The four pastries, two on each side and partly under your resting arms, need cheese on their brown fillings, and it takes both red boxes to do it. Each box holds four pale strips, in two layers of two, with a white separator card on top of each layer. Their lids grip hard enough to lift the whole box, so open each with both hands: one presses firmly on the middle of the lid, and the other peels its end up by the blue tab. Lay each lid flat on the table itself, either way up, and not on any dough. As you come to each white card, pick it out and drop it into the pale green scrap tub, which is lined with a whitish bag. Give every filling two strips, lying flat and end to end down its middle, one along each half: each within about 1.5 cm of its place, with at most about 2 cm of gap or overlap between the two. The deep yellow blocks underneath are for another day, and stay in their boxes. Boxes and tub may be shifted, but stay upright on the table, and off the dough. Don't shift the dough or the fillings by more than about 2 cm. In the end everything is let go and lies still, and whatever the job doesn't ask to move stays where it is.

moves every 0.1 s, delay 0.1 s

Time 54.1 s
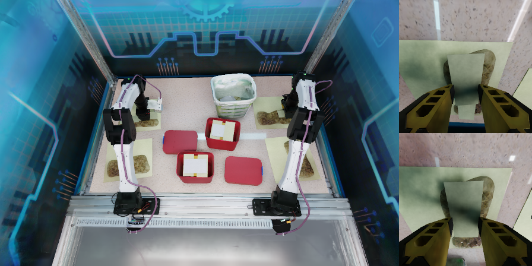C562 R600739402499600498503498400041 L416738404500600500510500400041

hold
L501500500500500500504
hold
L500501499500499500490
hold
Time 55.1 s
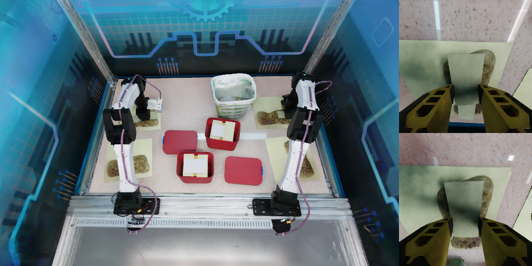C562 R599740401499600497503497400041 L416738404500600500510500400041

R505500502 L500506498498499500514
R504500503501499500514 L500505499499499500510
R503499503501499500514 L500505499
R502499503502499500509 L500505499
R502499504 L500505499
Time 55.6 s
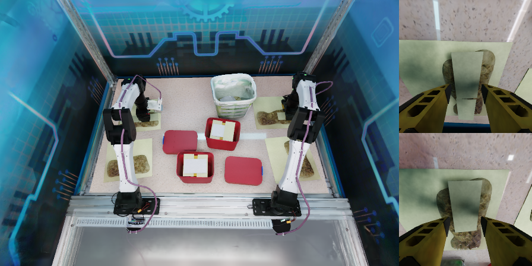C562 R600740401499600497502497400053 L416739403500600499510500400054

R502499504 L500504499
R502499504 L500503500
R501499504 L500493502502500500500
R501499504 L500483504505500500500
R501490505503499499500 L500469506508500500500
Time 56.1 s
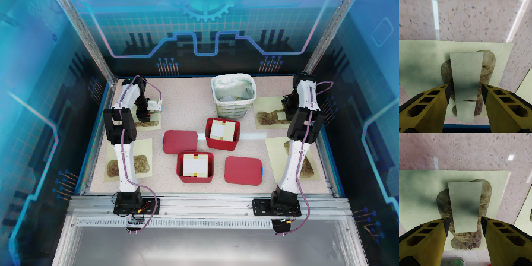C562 R601740401499600497502497400053 L416740403500600499510499401054

R501481505505499499500 L500455508512500500500
R501467506508499498500 L509446496512501500500
R501455507511500497500 L519439483511501499500
R489446496510495497500 L532440465509502498520
R477442485509490498500 L544446454508503497520
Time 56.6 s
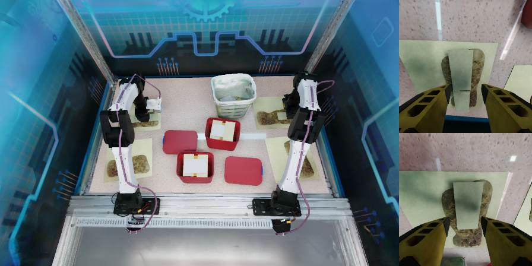C562 R601736402500600501503501400053 L418731399500600502510502401058

R458450466505479499506 L550454445507503497511
R442461457504469499506 L551458445507502496500
R431470453503462499500 L549460447508501496500
R429472456504459499500 L548461448508501495500
R429473462505459500500 L548465445507500495500
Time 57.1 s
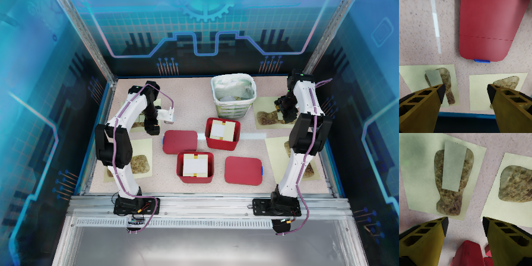C562 R584720386500600503532503405059 L437719374502600503503503400073

R428474465505459500500 L548467442506500495500
R424477469504460500500 L547473439505499495500
R420480471503460501500 L546477436504499495500
R419484472502461500500 L545480435503498495500
R420486471501461500500 L544481435502497495500
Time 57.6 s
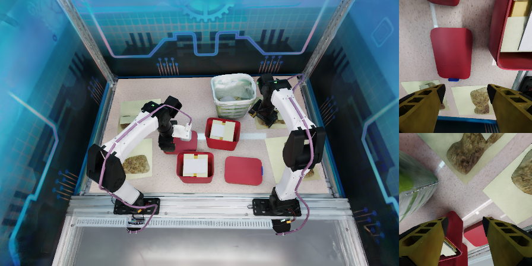C562 R553711374499600508576507436059 L458711350507600506496506400073

R428488471501465500500 L539483442502496495500
R437486473501469500500 L533486449503495495500
R454488479501477500500 L523490462503494496500
R465492484500483499500 L517492472504494496500
R482503488497491498500 L509496488503494498500
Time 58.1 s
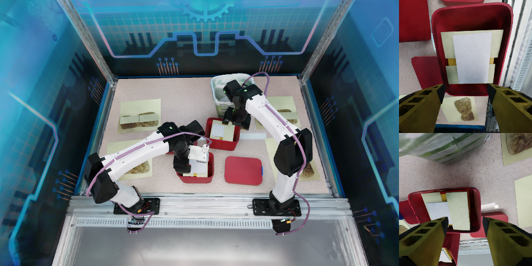C562 R526708367495599510596508472059 L474710327510599504493505400073

R492509492495495497500 L504499499503495499500
R498513494494498496500 L502499505504497499500
R499512494494498496500 L501501506503498500500
R500507494495499497500 L502500506504499500500
R500503494496499498500 L502498507504499499500
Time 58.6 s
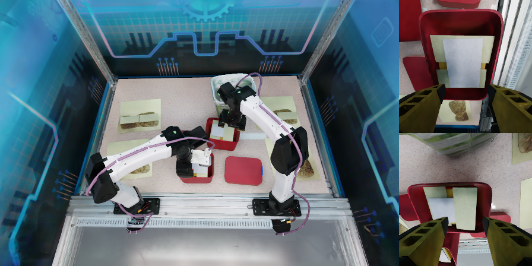C562 R521710366495600508597506479059 L476711323508600502497502400073

R500501494497499498500 L502496507505499498500
R500501494497499498500 L502495507505500498500
R500502494497499498500 L502495507505500498500
R500502494497499498500 L502495507505500498500
R499502495 L502495506504500498500
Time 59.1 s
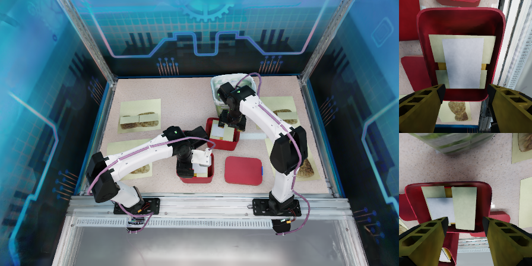C562 R522711365496600507598505479059 L476712323507600502498502400073

R499501497 L502495504504500498500
L502496503503500498500
L501496502
L501496500
L500496499
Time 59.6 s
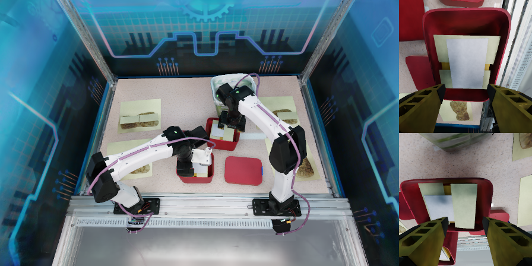C562 R521711364497600505598504479059 L476712325507600505498505400073

L500497499
hold
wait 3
R498507500499499499500 L500507499498500503500
R496514499497499498500 L501514500496500505500
R496518499495499497500 L501519500495500507500
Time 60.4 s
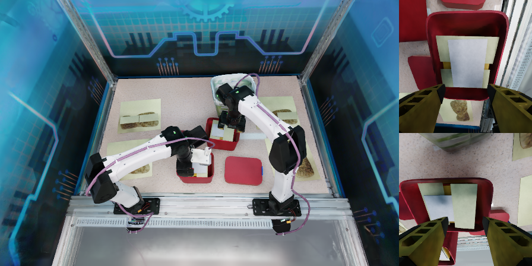C562 R521712364498600504598503480059 L476711325508600505498506400073

R497520499495499497500 L501524500494500509500
R499516500496500498500 L501523500494500509500
R500511500497500499500 L501521500495500507500
R500509500 L500518500496500506500
R500511500498500499500 L500516500496500506500
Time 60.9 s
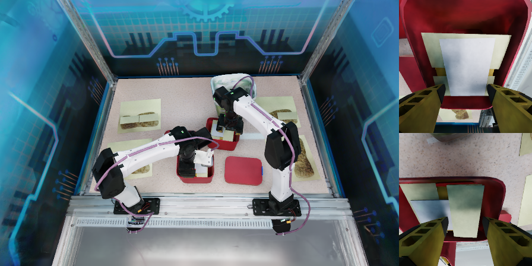C562 R520717364501600499598499480059 L476717325501600501498501400073

R500512500497500498500 L499515500496500506500
R500512500497500498500 L499514499496500505500
R500511500498500499475 L499514499496500505480
R500509499498500499475 L499514499496500505480
R502509498498500499486 L499514500497500505488
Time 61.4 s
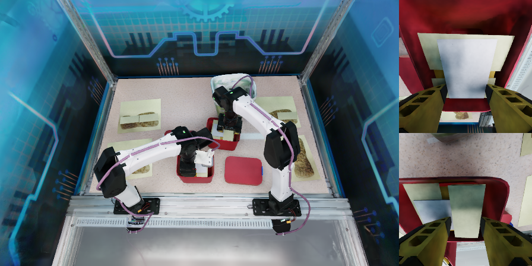C562 R520717364501600498598499481046 L477718325500600500498500400064

R502509498498500499492 L499514500497500505492
R502500498500500500493 L499501500500500500492
R502491498503500502493 L500488500503500496492
R503476498507500504490 L499473499506500490490
R503462497511500507490 L498460498509500485490
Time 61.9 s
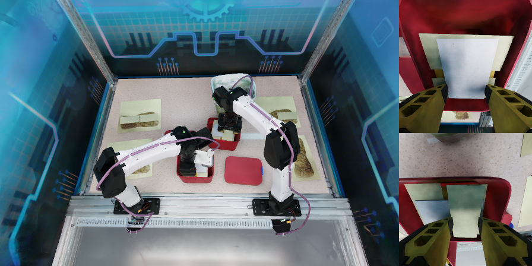C562 R520717364501600499598499481041 L477716325502600501498501400063

R520461502510507507490 L506461513509497486490
R536466507508513505504 L515470529508493489490
R558483514503524503500 L528478551508486490490
R572498517498532502500 L535480567509481488490
R576506516497537502500 L541480576511478484490
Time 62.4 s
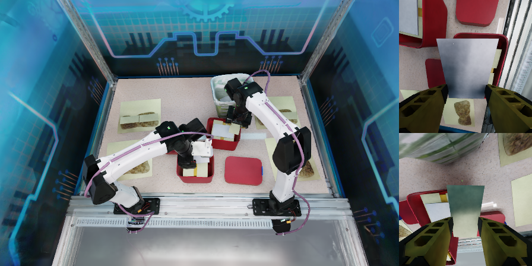C562 R531708369496600508594506468041 L481702332519597514506513401063

R574508514497538503490 L544479580512477481490
R569511515497538503490 L546478582512477479490
R567515518498539503504 L547477584512477477490
R562525524498539503500 L548477585512478476490
R559532531499540503500 L547477586512478475490
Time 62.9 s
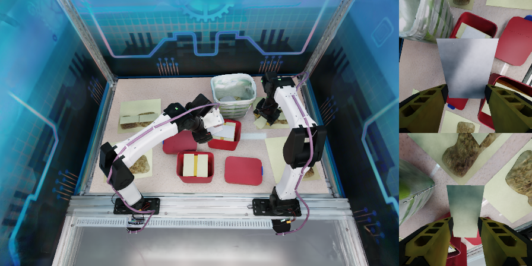C562 R560711375499600505571504430041 L494696356531590530533519408063

R542535547501540503500 L548476587511479473490
R529535560503541502490 L547476588511479472490
R509534563505538501490 L547477588510480470490
R495533557504536501504 L547478588510481469490
R492528537503529501500 L543484582509484471490
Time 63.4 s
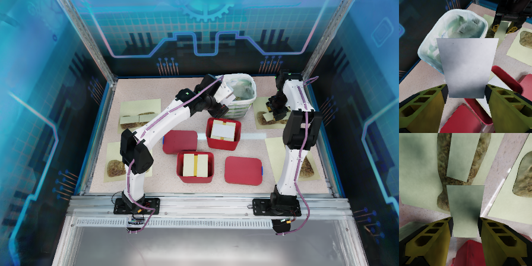C562 R578726391500600499531499405041 L510689385544575549560515422063

R492524525503523500500 L539490575508486472490
R496519510501516500500 L529494557506491480490
R499516507501511500500 L520495543505495486490
R501514506500507500490 L513493529504498491490
R501513505500505500490 L509493522504499493490
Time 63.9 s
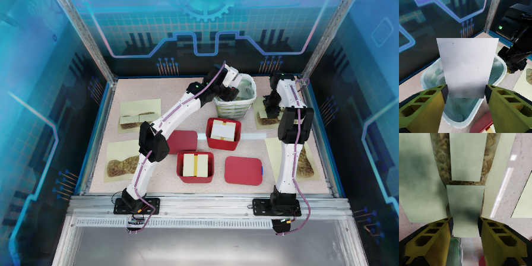C562 R576736400500600499508499400041 L523688408552560561575503434063

R501510505501504500504 L506497517503500495490
R501505505502504500500 L505503514502500496490
R501503505502503500500 L504507514501500497490
R501503505502503500500 L504507514
R501503505502503500500 L504507514
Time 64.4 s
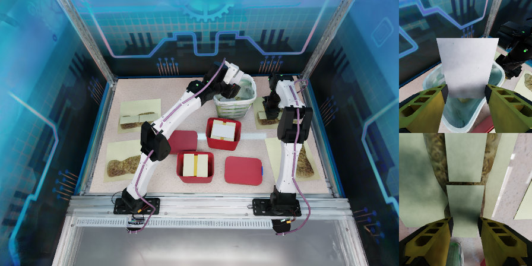C562 R575738400500600497506497400041 L524685410553557563575502434063

R501503505502503500500 L504506513
R501503504502503500500 L502504511
R501503503 L502499508
R501503501 L503494504502500497490
R501503499 L503493502502501498490
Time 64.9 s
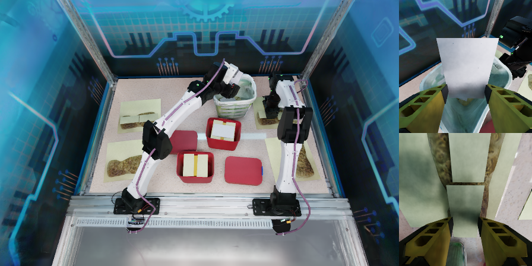C562 R576738401500600499504499400041 L524689413553557562576501435063

R501503498 L502496500
R501503497
R500503497
R500503497 L500502499
R500502497 L500502499
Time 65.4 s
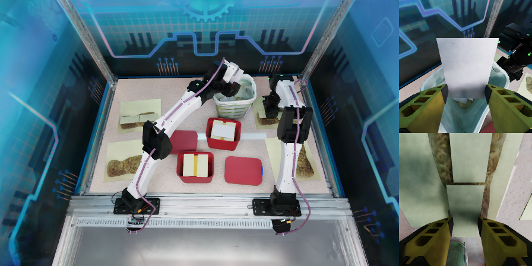C562 R576738401500600500504500400041 L525686413555555563575500434063

hold
hold
L500502499
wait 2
L500502499
L499503499
L499503499
L499502499
L499503499
R499500500 L499502499500500501514
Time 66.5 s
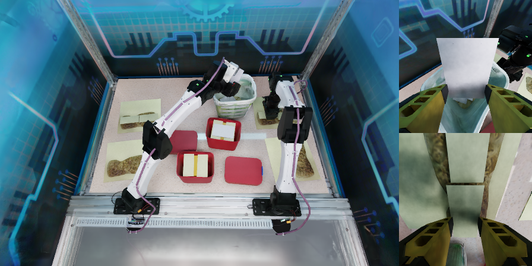C562 R576739401500600499504499400041 L525686413555555563575500434063

R499501500 L499502499500500501509
R498502500 L499503499500500501505
R498502500499500500500 L499502500
R498501501 L498503496
R498501501 L496503492
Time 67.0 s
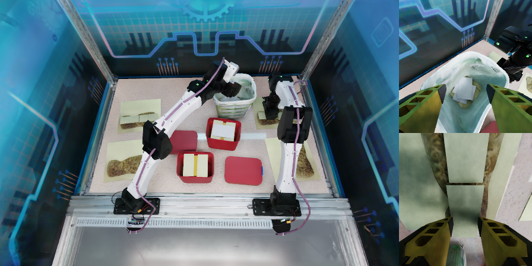C562 R576739400500600498504498400041 L525687413555555563575500434071

R498500501500500500514 L492503480496498500500
R498499501500500500514 L487486469496497498500
R498499501500500500509 L484466457495495495485
R498498501 L484456449493492493485
R498490503502500500500 L482461444489490494492
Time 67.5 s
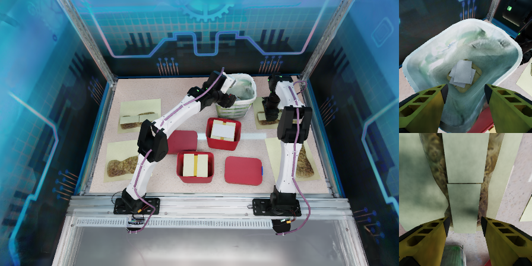C562 R576740400500600498504498400054 L521701406549567555576498435064

R498481505505500500500 L478478441485488497500
R498467506508500500500 L474495441481487501500
R499455506511499499500 L471504440479486503500
R504442500511491499500 L470505440479485504500
R509430493510482499500 L468504438480485504500
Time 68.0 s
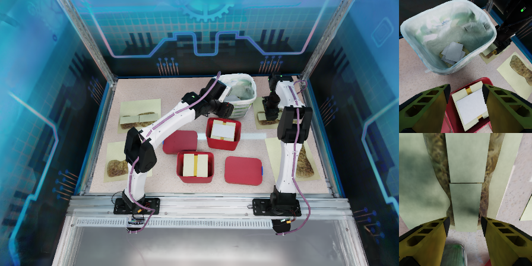C562 R576738401500600500503500400054 L515695383545577546582485445056

R515426478508463498520 L467502438481484504500
R519429464505448497520 L467501438481484504500
R510438450503437496512 L467502439482483505500
R496449441500432496500 L467504439482483506500
R474463442499428496500 L466506438482483508500
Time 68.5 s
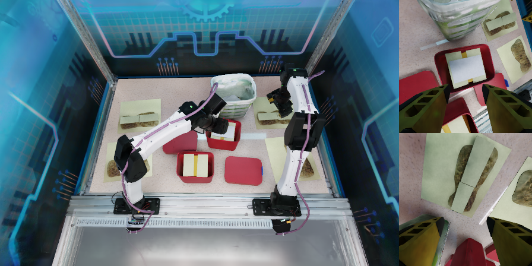C562 R580717394501600509547507412073 L507700361534589531590479461056

R458471449500426496500 L465506439482483508500
R445478458501425496500 L464507439482482509500
R441481464502426497500 L463507438482482510500
R442483470503428497500 L465507442483483509500
R443486472504429497500 L467507446484484509500
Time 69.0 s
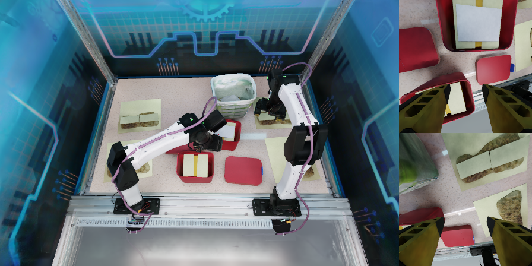C562 R562710378500600506598502480073 L498705340521596517596482479056

R443487475504430497500 L472505457488487507500
R443488477505430497500 L475504465491489506500
R443488480505431497500 L481504476493492505500
R444489481506431497500 L484505484494494505500
R450490484506436498500 L487504489495496505500
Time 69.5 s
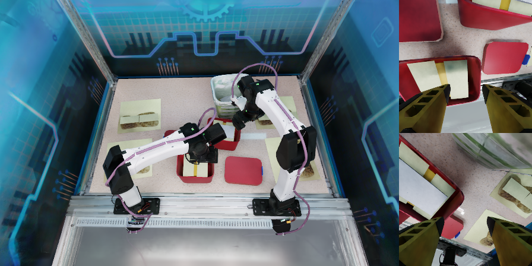C562 R537709370498600506579498561073 L493710328514599508599487491056

R455491488506442498500 L487505490496497506500
R465493494506455499500 L487504491496497506500
R472496498505466500500 L487504491496497506500
R484503501502478499500 L487504491496497506500
R491506505501487499500 L487504491496497506500
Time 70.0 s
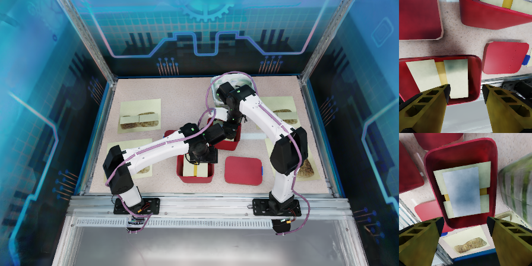C562 R521709364496600506531496595073 L493710328514599507599487492056

R495505507501492500500 L487504491496498506500
R496502506502495501500 L489504492497498505500
R496498506503496502500 L491503493498499504500
R496496506503496502500 L495502495
R496496506503496502500 L498500498
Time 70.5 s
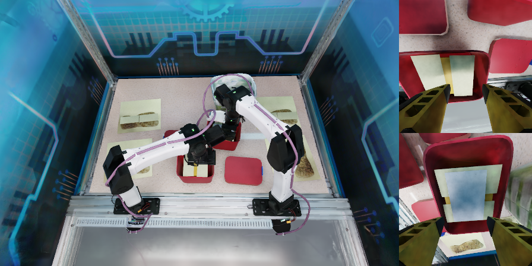C562 R520712364498600503525498597073 L491711326510599505599491495056

R496496506503497502500
R496495506504497502500
R496494506504497502500
R497494505503497502500
R497495504503498502500
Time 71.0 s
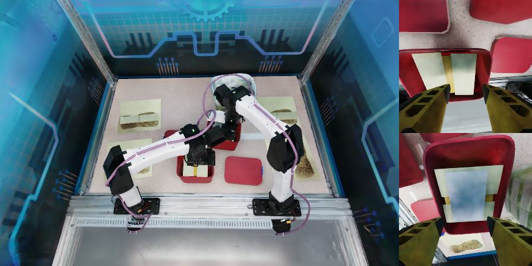C562 R520712364498600503523498597073 L490711325508600504600492495056

R498496503
R499498501
R500498500
R501498499
R501498499
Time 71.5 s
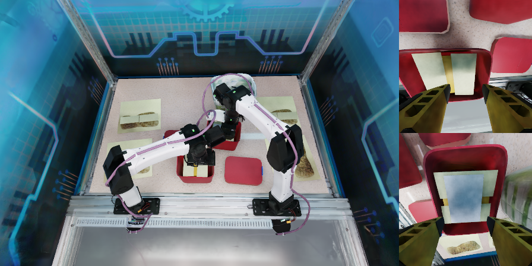C562 R519712365497600505522496598073 L490711325508600504600492495056

R501498498
R501498499
R501498499
R501498499
R501498499
R501498499
R501498499
R501499499
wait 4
R502508500497501498500 L499508503499499502500
R503515500496501497500 L498516506497498505500
R502521501494501496500 L498522505496498507500
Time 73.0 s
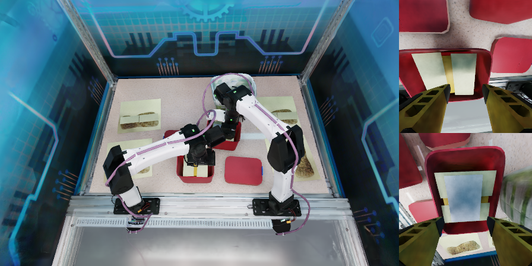C562 R519711365497600506522495598073 L490711325508600504600492495056

R501526501493500496500 L499527504495499509500
R501530500492500495500 L499524503496499507500
R501531500491500495500 L499519503497499506500
R501530500492500495500 L498514503498499504500
R501528500492500495500 L498513503498499504500
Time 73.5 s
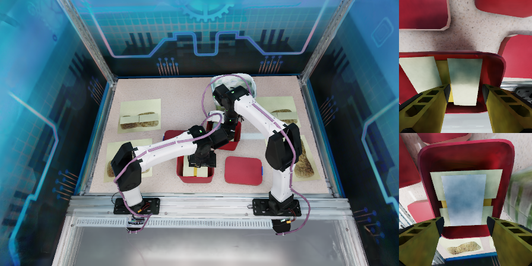C562 R519715365499600502522498598073 L490718325501600500600499495056

R501525500494500496500 L498512503498499504500
R501522500494500496500 L498513503498499504500
R501519500495500497480 L498511503498499503478
R501519500495500497480 L498510503498499503478
R501518500495500497489 L499510503498499503488
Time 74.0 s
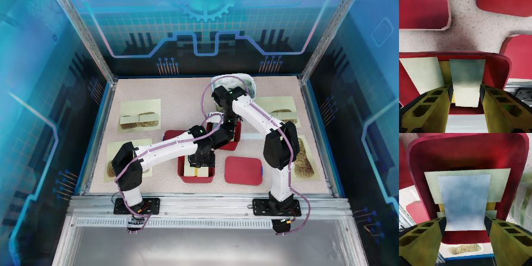C562 R519717365500600500522500598060 L490719326500600500600500495044

R501518500495500497500 L499510502498499503492
R501505500499500499500 L499501503499499500493
R501491500502500501500 L500491503501499497493
R501477500506500504500 L499477502504499492490
R501462499510501506500 L499462502506499487490
R503451505512505507500 L480460504506505489504
R505445511513509507500 L461468506504511494500
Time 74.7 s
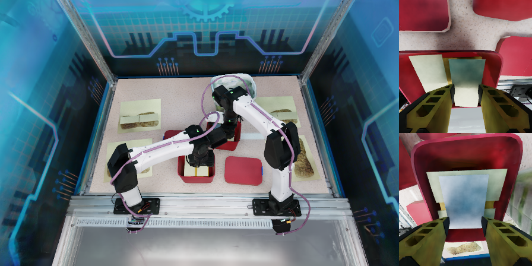C562 R519714365499600503522498598055 L490713326506600504600494495041

R508443524514517508500 L435486508502521501500
R513444531513524508500 L419498506501529506500
R516450538513528509500 L411504503501536507490
R517458542511530509500 L412505502501541507490
R516472546509530510500 L415512502501543506504
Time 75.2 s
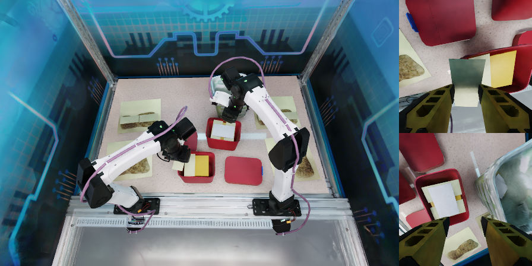C562 R521696377490597522539483591055 L467708330508599507597494477041

R515483550508530511500 L418519501500546507500
R514489552508530513500 L420524501499547506490
R512488558510530515500 L423524503499549506490
R508490558513527516500 L425524506500550504504
R505493557514524516500 L426524509502552503500
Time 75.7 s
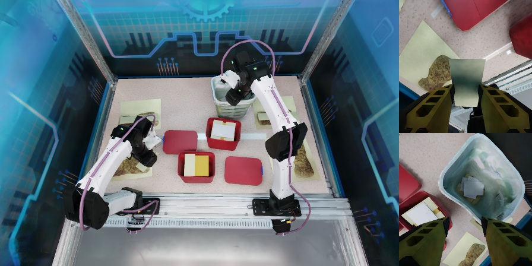C562 R528690397489592537572482567055 L427717332500600504578502438041

R501495546511517513500 L425526512503552503490
R498497539509511510500 L422528513503553504490
R496496531507507507500 L428531514502551504490
R496493523506504506500 L434532514501548504504
R496489517506503505500 L452529513502540504500
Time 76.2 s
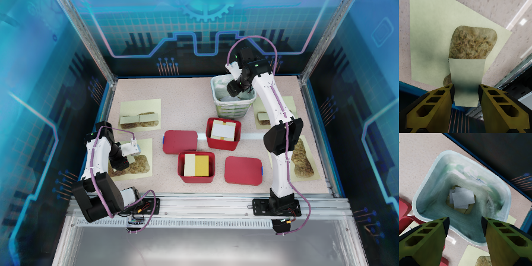C562 R531692409488589544584485552055 L397728334498600503544503410041

R497489512505502505500 L467525512503532503500
R497490510505502504500 L483521507501522501500
R497492509504502504500 L493518503498513498500
R497492509504502504500 L498514500497507497500
R497492509504502504500 L500511497496504496490
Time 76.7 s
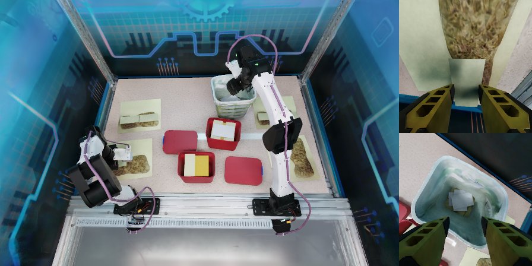C562 R531691411488588546584485551055 L386737337497600503515503401041

R497493508504501504500 L501507497497502497490
R497495507503501503500 L501505497498501497490
R497497505 L500503497
R497498502 L500503497
R498499501 L500503497499500498504
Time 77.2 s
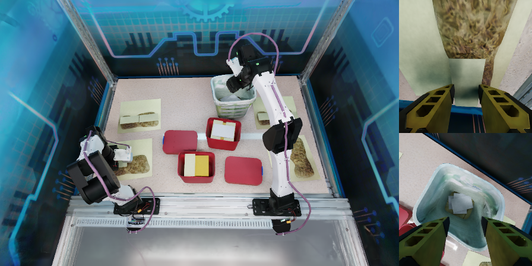C562 R530690413486586549586485549055 L386738337498600501512502401041

L501503497499500498490
L501503498499500498493
L502503498499500498493
L502502499499500498493
L502501499
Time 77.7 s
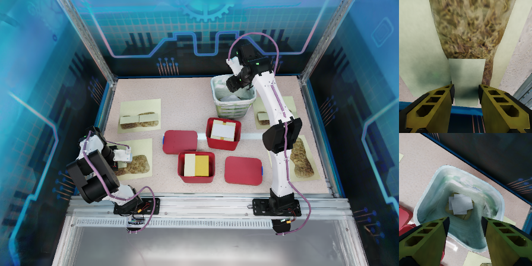C562 R530689413486586549586486549055 L386739336499600500512500401041

L502500500
L502500500
L502499500
hold
hold
